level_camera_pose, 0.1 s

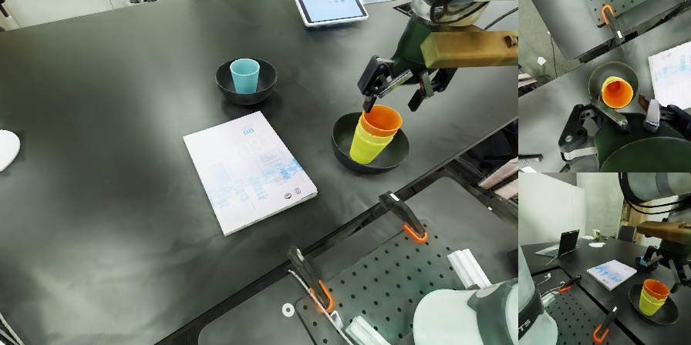R 259 323 383, -1 100 0, -100 -1 -9, 89. Camera 473, 2 82 58, 100 -2 0
R565581346499600500400499491089

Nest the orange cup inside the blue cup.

R565581347500600499400500491089
